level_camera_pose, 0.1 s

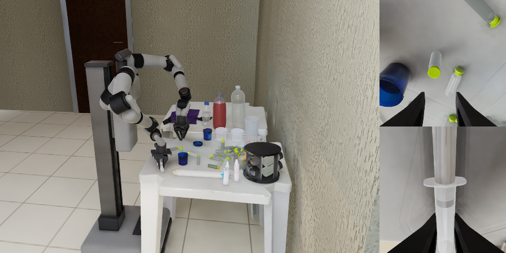R -151 816 1610, -1 100 0, 97 1 24, 17. L -44 714 1775, 1 100 0, 35 0 94, 32. Camera 832, 0 34 94, 100 0 0
R462704652499600500597501524017 L489679694501600500535500594032

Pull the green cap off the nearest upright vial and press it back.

R463704652498600500597502524011
